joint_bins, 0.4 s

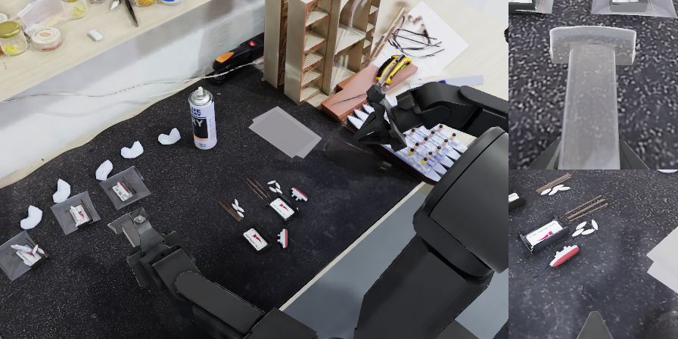R joints -2 24 26 -115 -28 15 51, 347 -61 129, 53 62 -58, 76 -66 0, 0. L joints 8 -27 6 74 25 -19 -33, 496 388 31, 80 -12 -59, -14 -99 1, 31. Camera -66 626 920, 48 -45 -75, -69 -72 0

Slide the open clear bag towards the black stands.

128 128 128 128 128 128 128 0 161 136 111 136 127 139 69 52
